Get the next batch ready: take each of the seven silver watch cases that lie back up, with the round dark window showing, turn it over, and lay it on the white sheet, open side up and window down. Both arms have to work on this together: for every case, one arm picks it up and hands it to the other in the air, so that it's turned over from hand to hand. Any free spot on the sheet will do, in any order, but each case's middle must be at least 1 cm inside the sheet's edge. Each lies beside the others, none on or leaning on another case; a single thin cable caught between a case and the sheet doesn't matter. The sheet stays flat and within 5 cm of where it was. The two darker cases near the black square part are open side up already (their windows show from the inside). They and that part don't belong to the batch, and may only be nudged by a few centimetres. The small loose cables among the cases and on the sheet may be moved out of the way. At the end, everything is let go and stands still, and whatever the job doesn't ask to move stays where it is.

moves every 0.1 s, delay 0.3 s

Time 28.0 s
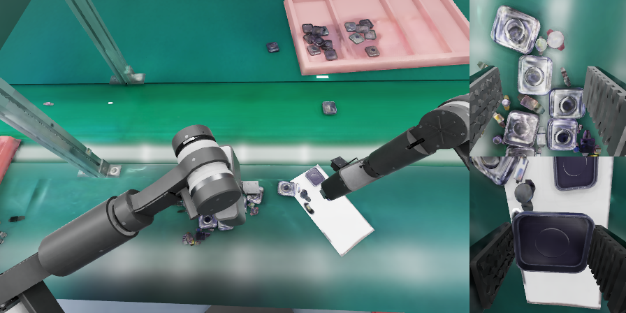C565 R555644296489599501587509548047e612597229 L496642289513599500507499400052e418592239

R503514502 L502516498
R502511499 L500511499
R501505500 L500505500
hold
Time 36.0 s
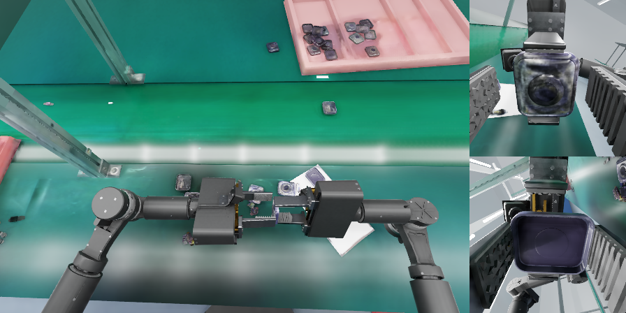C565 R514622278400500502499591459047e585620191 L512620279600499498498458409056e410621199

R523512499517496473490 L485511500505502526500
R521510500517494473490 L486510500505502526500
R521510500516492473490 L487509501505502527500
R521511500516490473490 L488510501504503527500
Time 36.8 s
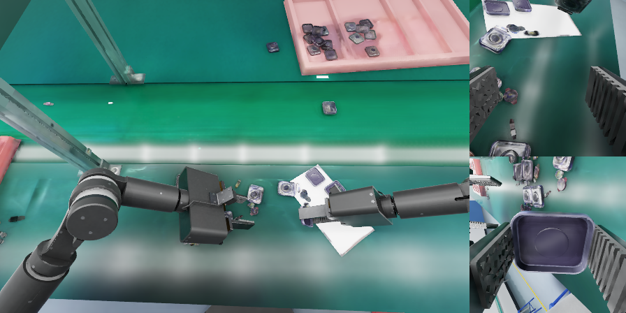C565 R534634276427569501568573504047e608618201 L499632279574568499521475405056e397613216

R519510501509484473490 L492510502503505526500
R519511501507484473490 L492510502502504527500
R518511501506483473490 L492510503502504527500e540481520
R518515501504484475490 L493512503502505525500e542487512
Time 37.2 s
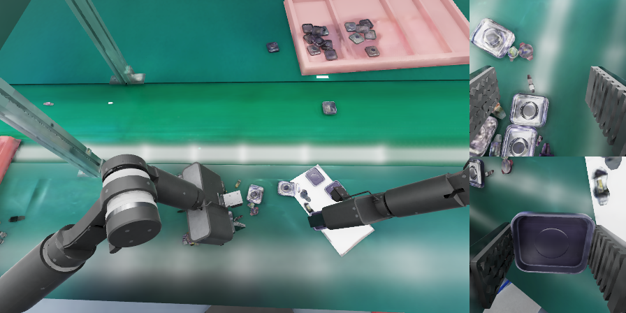C565 R541638276456590500586543527047e614612211 L494637279545589499523487403056e401605227

R518518501502485477490 L496515499500504522500
R514518500501491487490 L496518500500502512500
R507516500501498497490 L498518501500501503500
R505514499 L497515500e507512488
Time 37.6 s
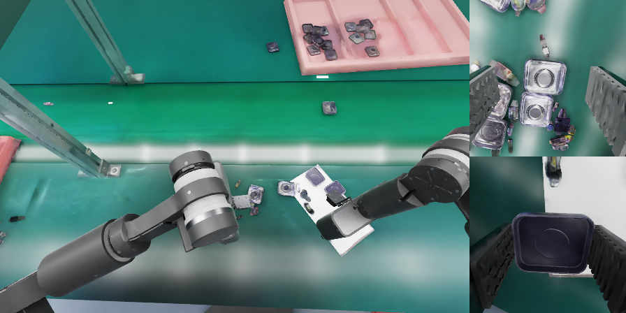C565 R550645276493600500587506550047e615604221 L490643280508600500520498402056e414598235

R503512498 L499510499e509512487
R501506499 L503506496
L501502499
hold
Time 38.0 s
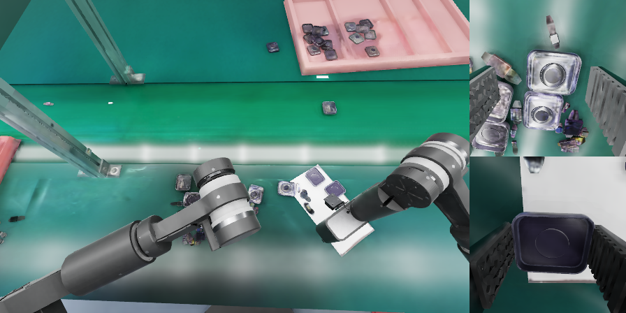C565 R553650276500600501585499553047e615603222 L488649281501600501519501402056e418598234

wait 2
R500504500 L500506499500504500500
R499509500 L500511498500508500500
R500511500 L499514498500506500500
R500510500 L499515499500503500500e504509490
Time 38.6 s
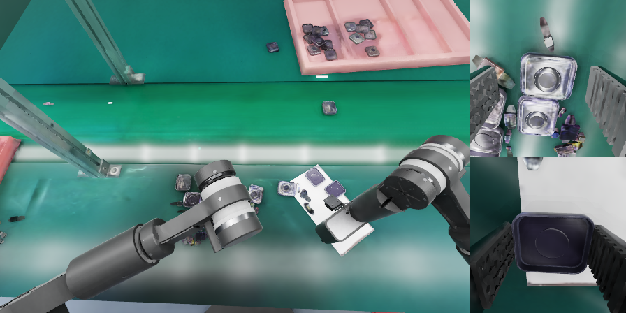C565 R553652276500600501585499553047e615603221 L489650280501600500518500402056e419599232

R500508499 L499512499e507509489
R500506499 L502509497
R500504500 L501505499
R499502500 L500503499
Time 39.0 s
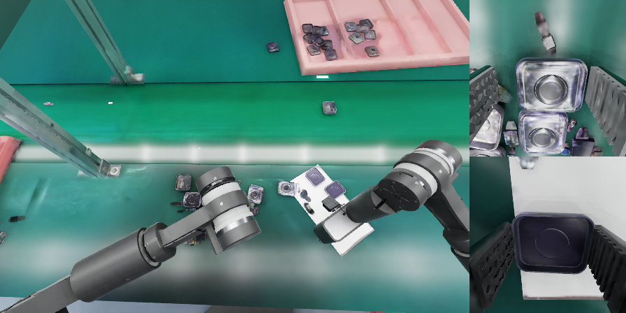C565 R553656276500600501585499553047e615604220 L488656280501600501510501401056e419601231

R499501500500500500514 L500501500500500500475
R500500500500500500508 L500501500500500500475
L500501500500500500485
L500500500500500500486
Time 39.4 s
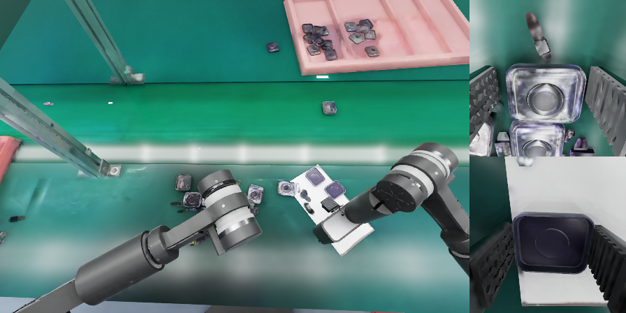C565 R553657276500600501585499553050e615604220 L489658280501600500510500401052e420602229

L500500500500500500486
hold
hold
hold
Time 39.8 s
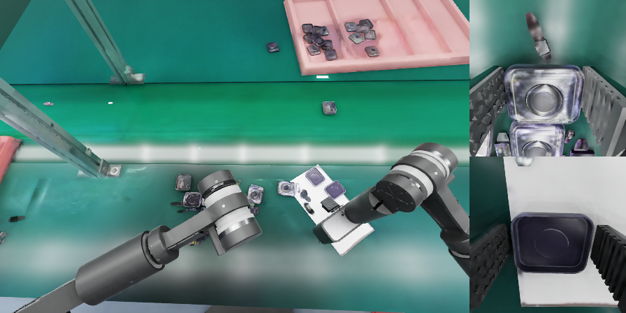C565 R553657276500600501585499553056e615604220 L489658280501600500510500401047e420602229

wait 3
R499492500 L500494500
R498483500 L500488500
R493476501499506510500 L503480500500499495490
R488473502499512520500 L507474501500498489490
R490478502498516524500 L509476501500496482490
R490483500496517526500 L509480500500495477490
R490485500493517527500 L508484499498495476490
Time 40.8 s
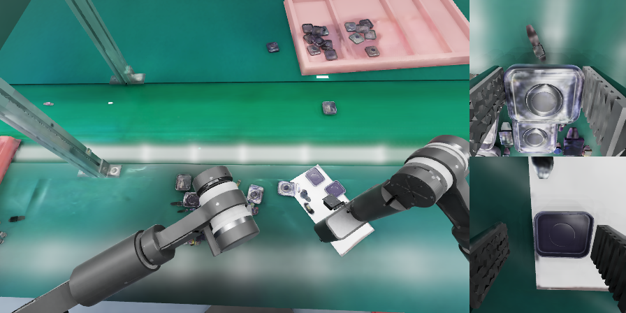C565 R550650276490599500587509549056e616605219 L490652279507600500511499401047e419603229

R489486500491517527500 L509485499498495476490
R488486500489516526500 L511485500498495476490
R486486500488515527500 L511485498497495476490
R484486500487513527500e477517473 L512485499496495476490
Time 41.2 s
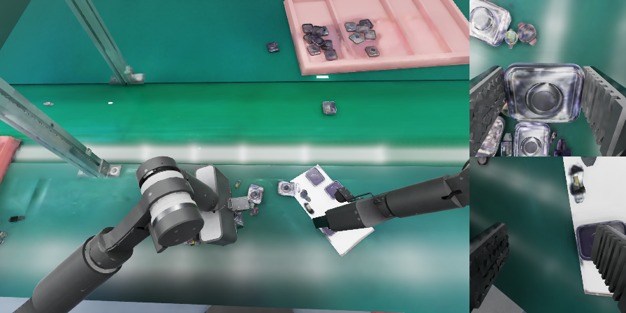C565 R544640277448585501583551522056e618613207 L496641280543590500516492402047e411609221

R485487499486512527500e472515474 L512486499496496476490
R483486500484511528500 L513486499495496476490
R483487500483509528500 L513486499495496476490e497511478
R482487501483507527500 L513486499495497476490e498509481
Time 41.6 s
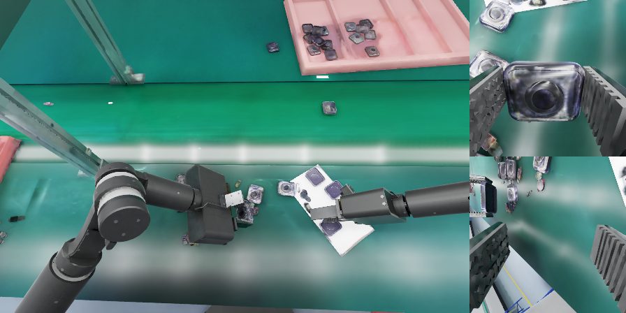C565 R538634277422562502562578500056e612619198 L501635280569572499517483403047e408615212

R482487501482506527500 L512487499495497476490
R479487501483504525500 L513487500495497476490
R476486501485502522500 L514487499494498476490
R478489500492500512500 L513488500494499479490e508502493
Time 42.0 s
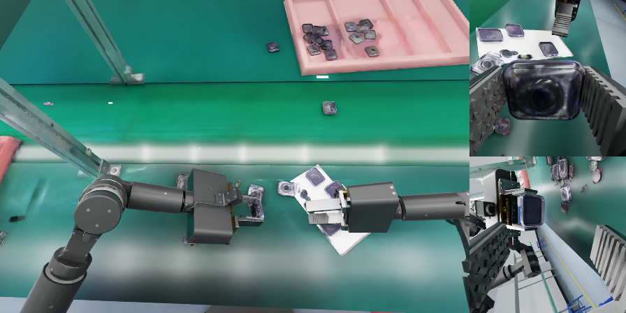C565 R531627278403525502524593473055e600622192 L507627279591542499512471405047e408620204

R482494500498500503500 L511490501495499483490e505500498
R487496500 L507494500497500488490
R491498500 L505496500498500492490
R496499500 L503498500499500496490
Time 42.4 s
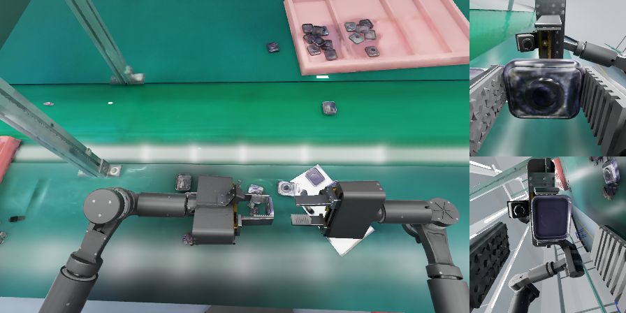C565 R522623278400501502500591458055e590621191 L513621279600507498501460408047e413622199

L501499500e495500501
Le493500502
hold
hold
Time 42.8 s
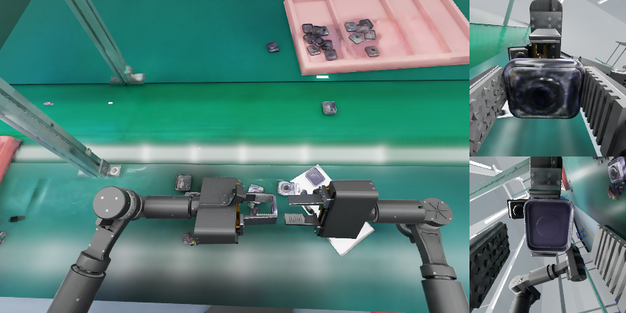C565 R520622278400501502500591458055e588621191 L514620279600499498498459409047e414621198

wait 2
R494499501501500500500
R488498501502500500500
R486498500
R486499500
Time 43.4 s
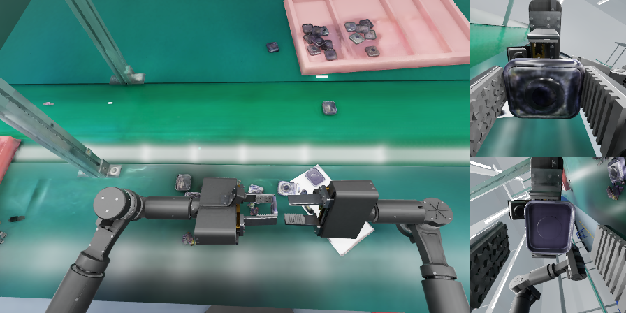C565 R520622278400501502500591458055e588621191 L514620279600499498498458409047e413621198

R488499500
R490499500
R495500500501500501470e505501501
R499500500501500501470e507501500
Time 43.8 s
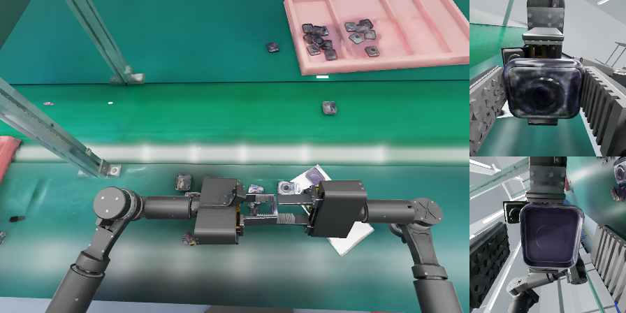C565 R514622278400501502500591459055e586620191 L514620279600499498498458409047e413621199

R501501499500499499485
R500500500500500499486
R500500500500500500486
R501501500500500500486
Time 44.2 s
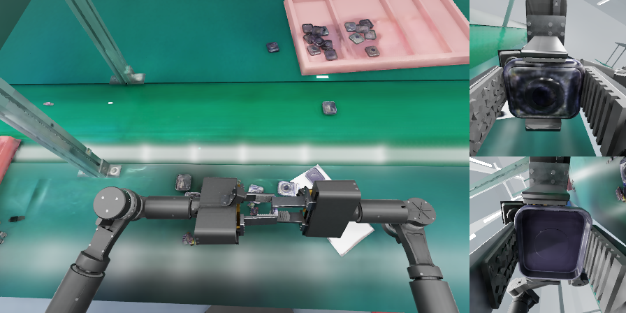C565 R512621278400500502499591460040e586620191 L514620279600499498498459409047e413621199

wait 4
L500500500500500500514
L500500500500500500512
L500500500500500500505
hold
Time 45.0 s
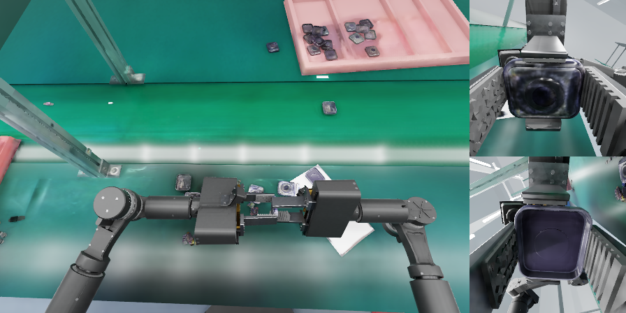C565 R512622278400500502499591460040e586620191 L514620279600499498498459409050e413621199

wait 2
R508501501 L491502500
R516502501 L482503500499500501500
R522507503507500490490 L477507501491499511500
R524512505513499480490 L476511501484498520500
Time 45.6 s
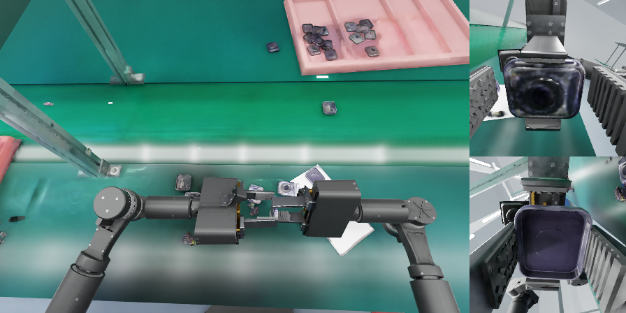C565 R513622278400500502500591460040e587621192 L514620279600499498498458409059e412621199

R523511506516497475490 L477511500483497525500
R521511506517496473490 L479510500482495527500e471491518
R519510507517494473490 L480509500484493527500
R519510507516492473490 L481509500484492526500
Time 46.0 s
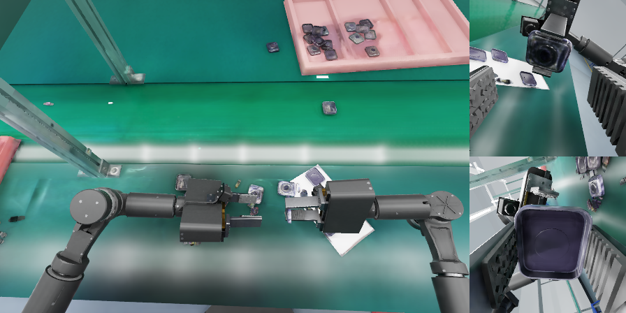C565 R521626279402519502518594471040e595621193 L505624279598519499510443418059e404621200

R519510507515490473490 L483509500484490525500
R519510507514489473490 L483509502486488527500
R518509507513488474490 L484508501487487526500
R518510507512486473490 L484508502488486526500
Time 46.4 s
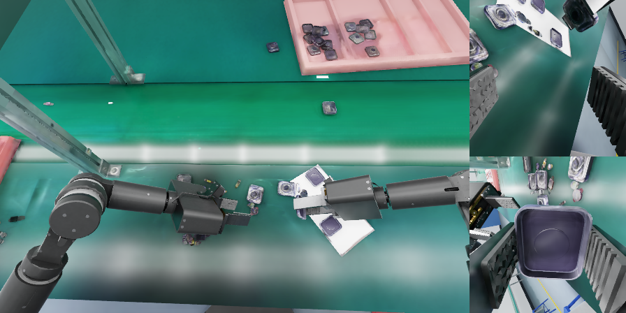C565 R529631281418557501556582495040e606618202 L496630279583556499545434440059e397617209

R517510508510485473490 L485509502490484525500e525489520
R516510508509485473490 L486509501492483525500e529489518
R515510508508484473490e492476529 L489510500493482525500
R515510507506483474490e487475527 L487510501495481526500
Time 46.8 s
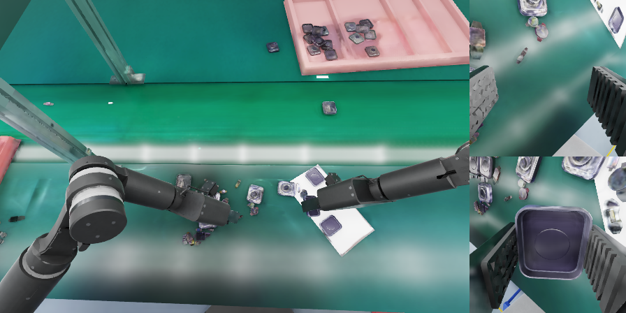C565 R538638284451587500585547524040e612608215 L486636280548588500584454470059e402610220

R514514507503484476490 L486514500497482524500
R516518508502485477490 L486518500498484522500
R511518506501492487490 L489519500499492513500
R505516504500498497490 L494517500500499503500
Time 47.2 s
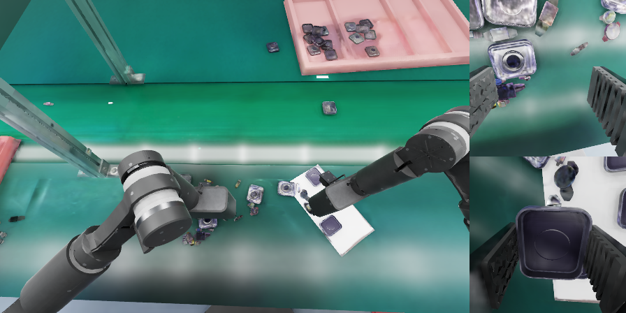C565 R545643286484599500588514545040e611600225 L480641280516599501599484497059e412607225

R503514501 L495514500
R502511499 L497511499e492500501
R501505499 L500505500e495499502
L498502501
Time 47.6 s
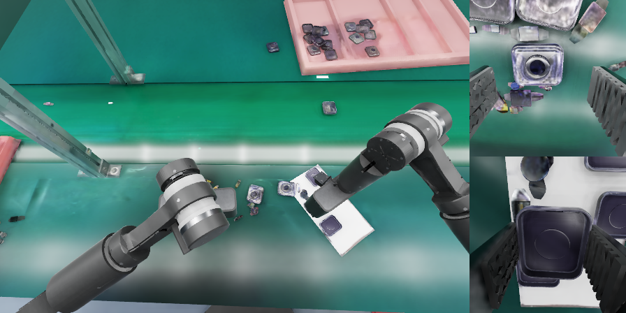C565 R549649289500600501584500554040e608596230 L476648280501600501600499508059e415606226

hold
hold
R500505500 L499505501
R500510500 L498511502
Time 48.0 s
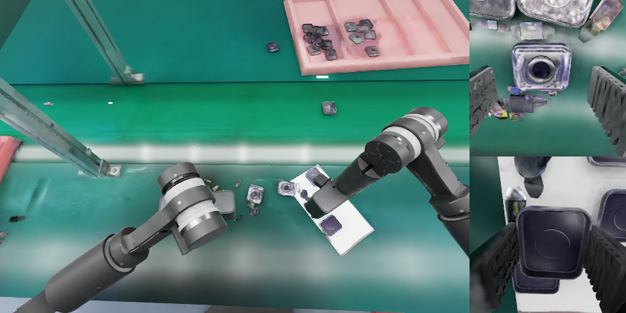C565 R549651288500600501584500554040e609597229 L475650280501600501600499508059e414606226

R500512499 L497514502
R500512499 L497514501
R500510499 L498511500
R500507499 L499508500
R500504500 L500505500
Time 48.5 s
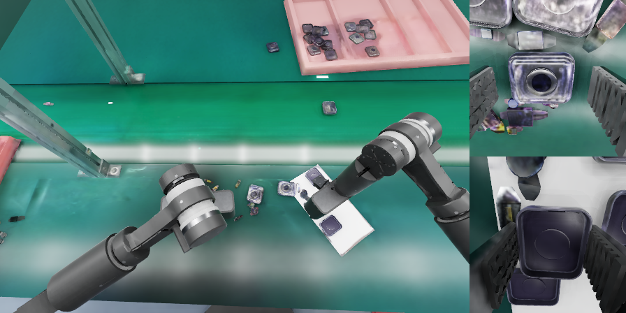C565 R550656289500600501584499554040e609597228 L475655281501600501600499508059e413606225

R500502500 L500503500
R500501500500500500514 L500501500500500500473
R500501499500500500508 L500500499500500500473
L500500500500500500485
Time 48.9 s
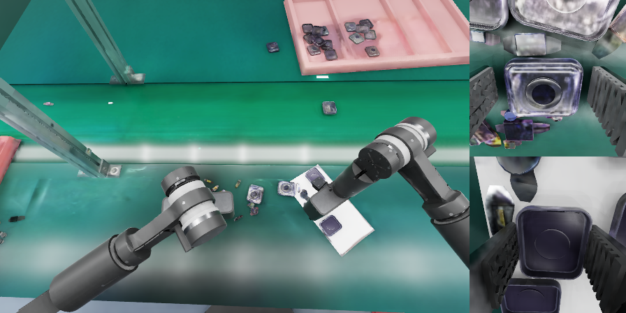C565 R550658289500600501584499554040e609598227 L475657281501600501600499508059e413607225

L500500500500500500485
L500500500500500500485
hold
hold
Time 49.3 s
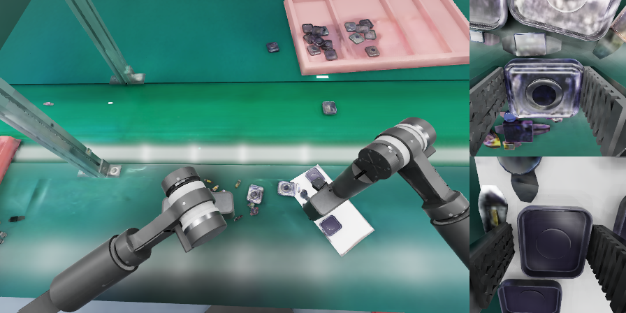C565 R550658289500600501584499554049e609598227 L475657281501600501600499508047e413607225

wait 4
R499491500 L500493500
R499483500 L501485500
R494476499500506510500 L508477500500505493490
R490473497500513520500 L514471500501510487490
R493478496497516524500 L515475501503514481490
R493483496495517525500 L516480501504517478490
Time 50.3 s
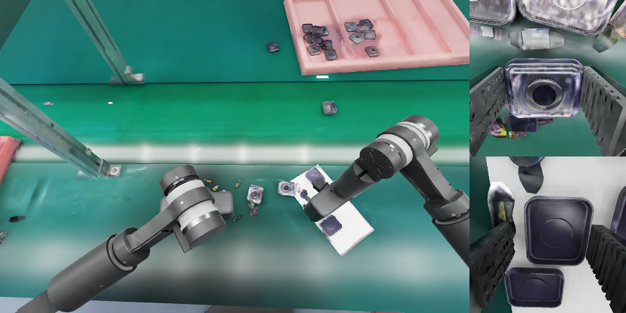C565 R547651288494600501586505551049e610600226 L476652280505600500600495505047e411607225

R492484495494517527500 L515484500505516477490
R491484494492517527500 L516484500506516477490
R491486493490516527500 L516486499507516477490
R490486493489514527500 L517486500509515477490
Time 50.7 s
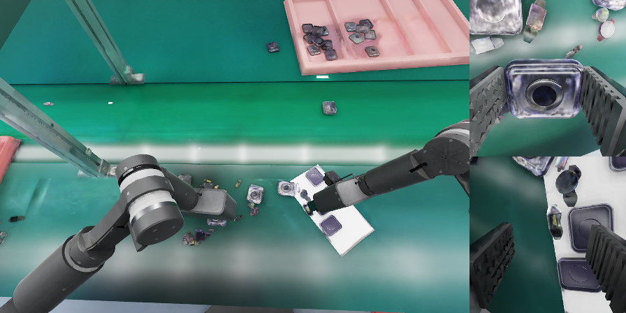C565 R542642286457590501587541529049e615607217 L485642281536593501591465479047e404609223

R489486493486513527504e481520470 L517487499510513477490
R487485493485512527500e474518472 L518487499511512477490e496514477
R485486493485511527505 L518488498513511477490e501514476
R485485493484509528500 L520487498513511476490
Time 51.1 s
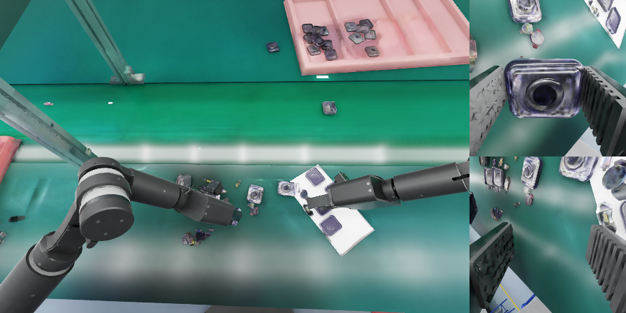C565 R539636284428570502570572506050e614615206 L492635280563577500569443456047e398612217

R485486493482507528500 L519488498514509477490
R484486494482506527500 L519488500515507477490
R481485494484504524500 L521489499515506477490
R479485493485502522500 L521488500516505477490
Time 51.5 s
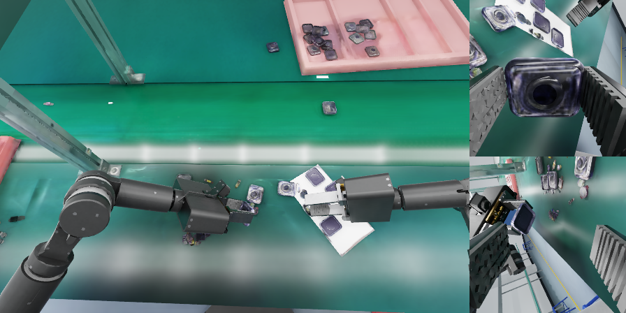C565 R532628281406535502534592480055e603620197 L501629280586550499536436432047e397617209

R481489495491500513500 L519489499515503478490
R483493497497500504500 L518490500512501480490
R487496499 L513493500508501486490
R490498499 L509495500505500491490
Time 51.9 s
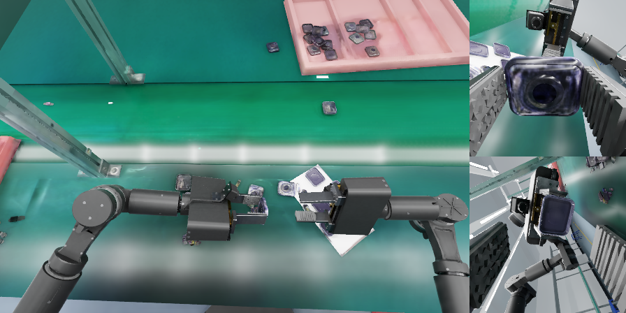C565 R525622279400503502502591459055e592621193 L509623279598518498508448415047e402620203

R495499500 L504497500503500496490
L502499500
hold
hold
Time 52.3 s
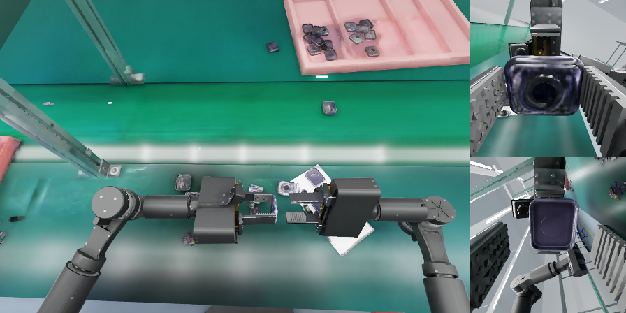C565 R520621278400500502500590457055e588621192 L514620279600500498499458409047e409621200

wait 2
R495501500502500500500
R489502500
R486501499502500500500
R487500499
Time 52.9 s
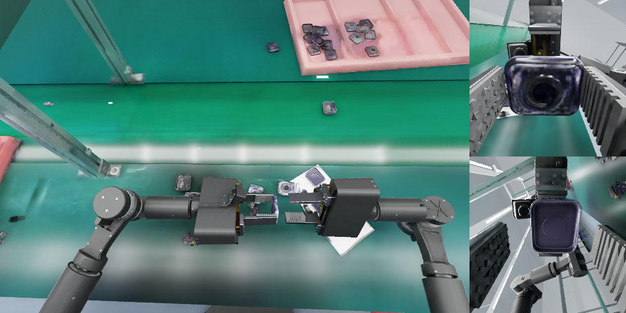C565 R520621278400500502500591458055e588621192 L514620279600500498498458409047e410621200

R489500500
R490500500
R495500500500500500470e504500501
R498499500500500501470e506501501
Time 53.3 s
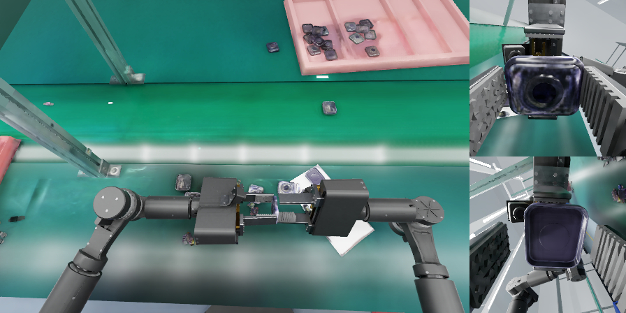C565 R515621278400501502500592460055e586620192 L514620279600499498498458409047e410621200

R501501499500500500485
R500501500500500500486
R500500500500500500486
hold
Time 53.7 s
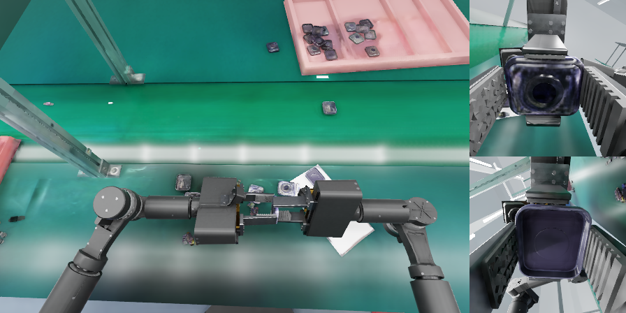C565 R513622278400500502499592460040e586620191 L514620279600499498498458409047e410621200

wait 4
L500500500500500500514
L500500500500500500512
L500500500500500500505
hold
hold
